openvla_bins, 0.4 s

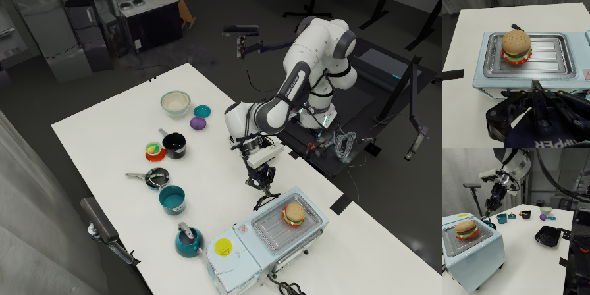R 172 168 1099, 39 89 22, -82 45 -34, 0. Camera 1219, 0 -62 -79

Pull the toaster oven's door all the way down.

128 127 128 128 128 127 1
